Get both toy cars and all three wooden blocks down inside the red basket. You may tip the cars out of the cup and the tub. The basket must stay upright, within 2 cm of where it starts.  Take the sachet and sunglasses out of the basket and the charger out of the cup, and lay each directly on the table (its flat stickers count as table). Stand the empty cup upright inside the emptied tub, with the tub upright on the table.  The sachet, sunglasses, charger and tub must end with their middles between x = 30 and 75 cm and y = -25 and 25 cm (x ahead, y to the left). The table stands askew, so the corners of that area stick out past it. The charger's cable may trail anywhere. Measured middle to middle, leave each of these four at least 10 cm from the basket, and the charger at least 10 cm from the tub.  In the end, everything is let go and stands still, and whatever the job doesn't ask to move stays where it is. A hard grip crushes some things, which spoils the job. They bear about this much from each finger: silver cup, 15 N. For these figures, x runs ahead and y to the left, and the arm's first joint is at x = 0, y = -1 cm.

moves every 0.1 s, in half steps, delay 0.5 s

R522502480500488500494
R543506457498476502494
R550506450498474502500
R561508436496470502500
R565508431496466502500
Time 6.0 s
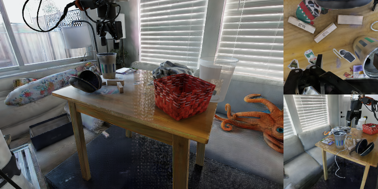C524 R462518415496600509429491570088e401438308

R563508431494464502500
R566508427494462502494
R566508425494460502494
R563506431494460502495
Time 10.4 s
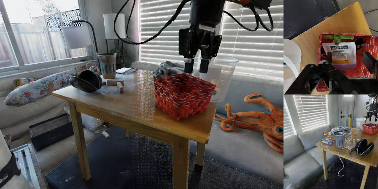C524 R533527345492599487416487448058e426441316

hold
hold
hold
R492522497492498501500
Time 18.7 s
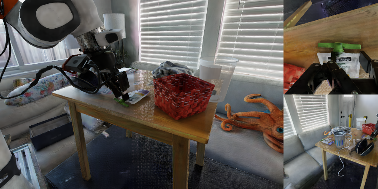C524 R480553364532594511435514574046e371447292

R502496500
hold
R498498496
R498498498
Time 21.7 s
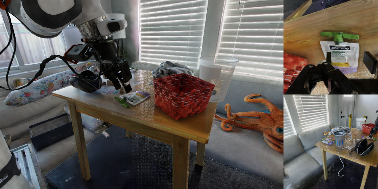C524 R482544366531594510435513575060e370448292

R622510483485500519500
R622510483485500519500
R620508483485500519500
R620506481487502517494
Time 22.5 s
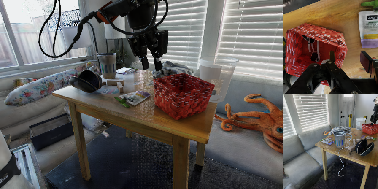C524 R506526357520598501435512575050e388440302

R579550490489500509500
R561546493491500507500
R544542495494500506500
R532536496
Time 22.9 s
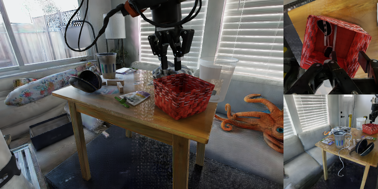C524 R520526354513599497435511575044e403438308

R526534496
R522532496
R524532498
R524534498
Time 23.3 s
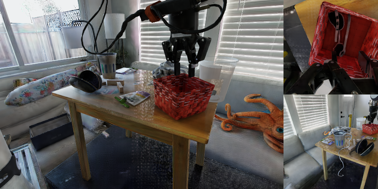C524 R528531352508599493434511575044e413438312

R524536498
R524534498
R522530498
R522526496
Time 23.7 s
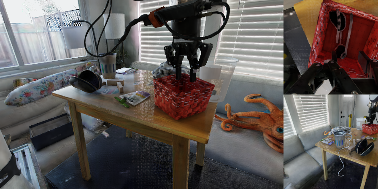C524 R529534352506600492434510575044e416439313

R520522496
R520520496
R520520496
R520520496
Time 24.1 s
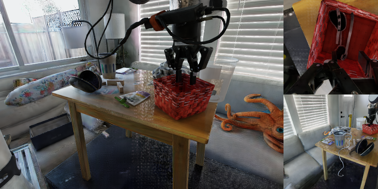C524 R529536352505600492434510574044e417439313

R516518497
R512514501
R506506502
R502500504
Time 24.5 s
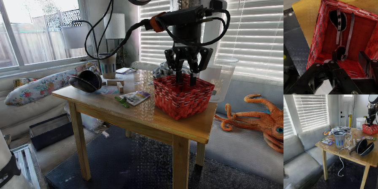C524 R529537352506600492434510574044e418439313

R500496504
R500494504
R500494502
R500494500
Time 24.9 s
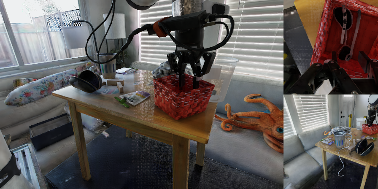C524 R532539351507599491434511574044e420439314

R500494500
R498496500
R498496500
hold
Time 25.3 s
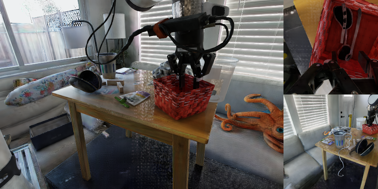C524 R532540352507599491434511574044e420440314

R496498498
R494516496498498498500
R492534493498496496500
R492536495
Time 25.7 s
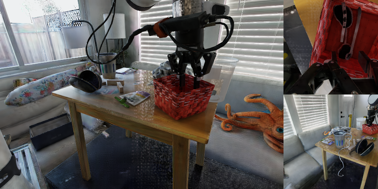C524 R532539352507599491434511574044e420440314

R492544497
R494542500
R496540500
R498534500
R502532500
R502530500
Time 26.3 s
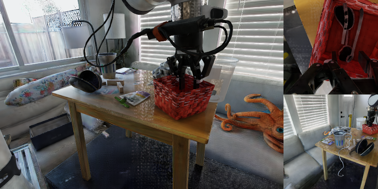C524 R532542352509599490433513573044e420440314

R504532500
R502532502
R502534502
R502530502
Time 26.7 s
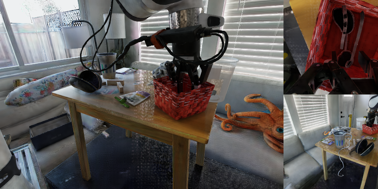C524 R531546351509599490433513573044e420440314

R502524500
R504518500
R504514500
R504512500
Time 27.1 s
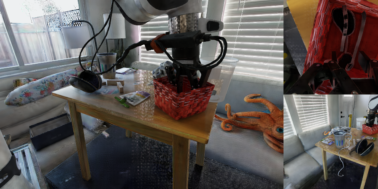C524 R531548351509599490433513573044e421440315

R502512500500500500460
R502512500500500500460
R502510500500500500460
R500506500500500500469
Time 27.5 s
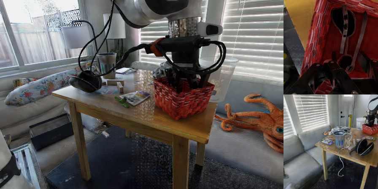C524 R531550351509599490433513573044e422440315

R500506500500500500469
R500506500500500500469
R500506500
R498504500
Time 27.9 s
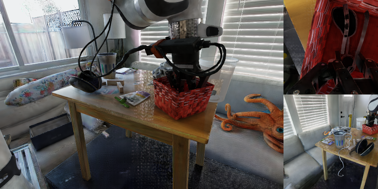C524 R531551351509599490433513573031e422440315

R498504500
R498504500
R498504500
R498504500
R498504500
R498504500
R498504500
R498504500
R498504500
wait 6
R500470500
R502438500
R500394500
R500352500
R482336525
R464338547
R446380572504490502490
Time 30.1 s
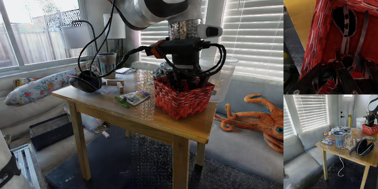C524 R531551351510599491433514573031e422440315

R437422587506486502490
R442454582506484504490
R451472566508474505490
R456478553510464505490
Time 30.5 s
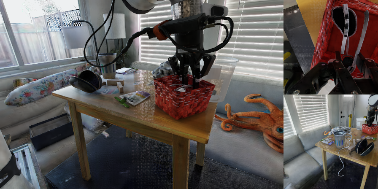C524 R532538352510599489434515573031e419439314

R463478541512454505490
R467476538514448503490
R467474536516444503490
R467476536516444501490
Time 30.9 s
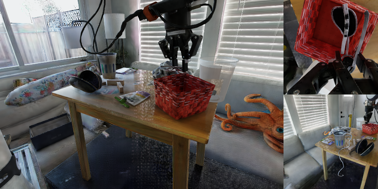C524 R526529364511599491429514569031e415439313

R467474536516444501490
R467474536516444501490
R469474536518442501490
R469474536518442501490
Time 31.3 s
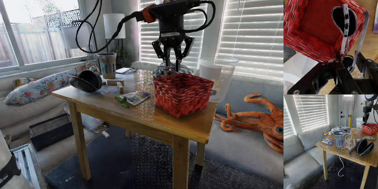C524 R522530370510599496416510554031e414439314

R471474536518442499490
R471472536518442499490
R471472538518442499490
R471472540518442499490
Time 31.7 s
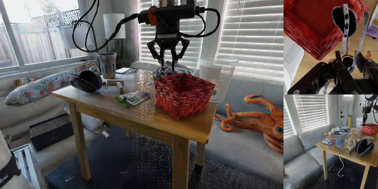C524 R519531375507600503405506531031e413439313

R471472540518442499490
R473474540518442501490
R473476542518442501490
R475478542518442501490
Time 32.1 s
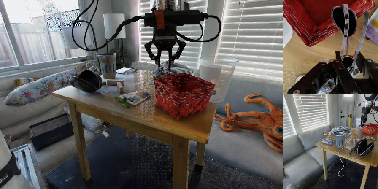C524 R516532380504599510400503505031e413439313

R473484542518442503490
R475490542516442503490
R475498542516442505490
R475504544516442505490
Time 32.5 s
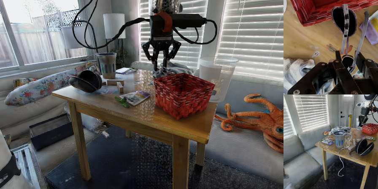C524 R513533385500599516402503478031e414439313

R476512546518440505490
R478518548518440505490
R485526541516452505490
R491528535514464503490
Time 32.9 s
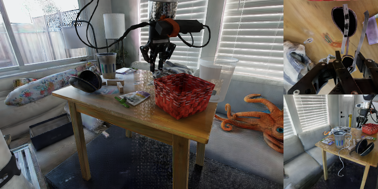C524 R510535389495598521411505454031e415439314

R498524530512474503490
R502516528512480501490
R502498524512486499490
R504492522510490499490
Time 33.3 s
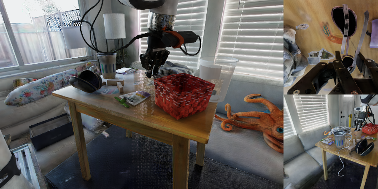C524 R506542393487597523426506433031e419440317

R502488520510492499490
R502488520510494499490
R502488520510494499490
R502490520510494499490
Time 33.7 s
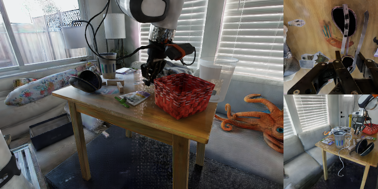C524 R505551395482596522434505425031e423441320

R501492518510494499490
R501498518510496499490
R501498518510496499490
R499498516510496499490
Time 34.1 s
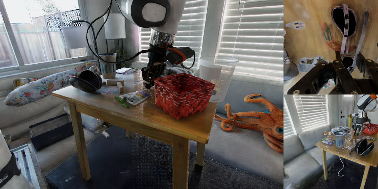C524 R505554395482596522435505424031e425441322

R499498516508494499515
R497498516508494499515
R497498514508494499515
R499492516508494499508
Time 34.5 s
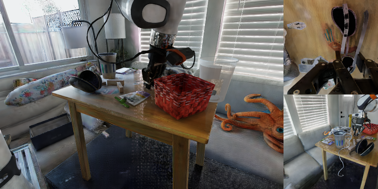C524 R505554396482596522435506424031e425442322

R495490512506496500500
R497490510
R497490508
R498490506
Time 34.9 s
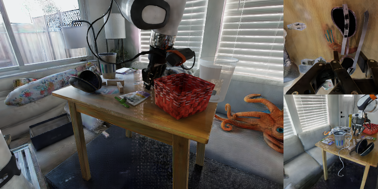C524 R505555396482596523435506424042e425442322

R500490504
R502490502
R502490500
R504492498
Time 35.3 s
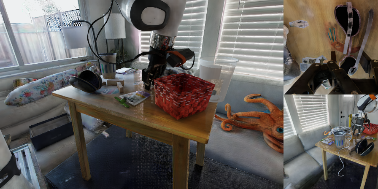C524 R505555397482595525436508423046e425442322

R502492500
R502492500
R500492500
R500494500
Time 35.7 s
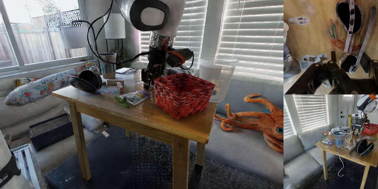C524 R505555398482595525437508423046e425442322

R498496500
hold
hold
hold
hold
